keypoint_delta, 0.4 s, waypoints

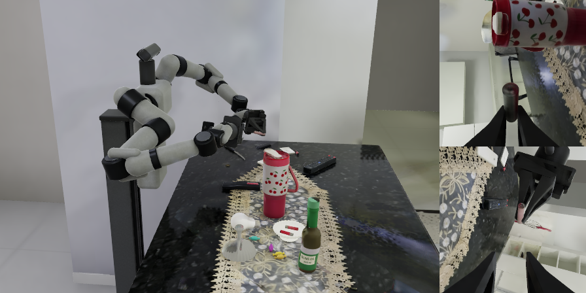R 76 530 1587, 46 35 82, 17 -94 31, 24. L 162 564 1697, 33 23 -92, -16 97 19, 9. Camera 800, 0 34 94, 100 0 0

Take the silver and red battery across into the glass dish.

R511504532501490505499489502 L485495459483461485479469493
